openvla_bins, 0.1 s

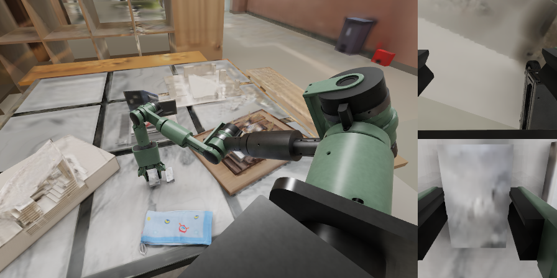R -257 177 924, 0 76 65, 95 -20 23, 44. L -630 468 351, 1 76 65, 74 -45 51, 75. Base. Head -44 40. Camera 757, 0 -76 -65

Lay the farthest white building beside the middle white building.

128 128 129 128 128 128 0 128 128 128 128 128 128 255 128 128 128 128 128
